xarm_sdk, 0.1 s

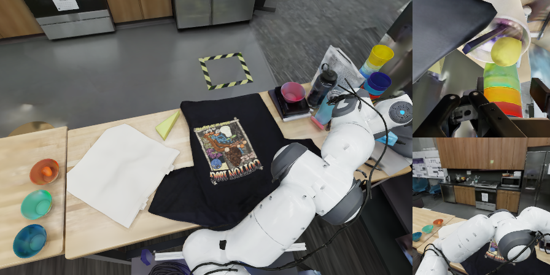R 521 -717 199, 48 -38 -79, 55 83 -7, 59. Camera 3 42 1092, 48 -6 -88, -12 -99 0
arm.set_servo_cartesian([521.2, -717.5, 199.0, -174.9, 37.6, 149.7])
arm.set_gripper_position(564)

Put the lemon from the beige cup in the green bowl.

arm.set_servo_cartesian([525.5, -719.1, 193.4, -175.0, 36.7, 149.6])
arm.set_gripper_position(560)
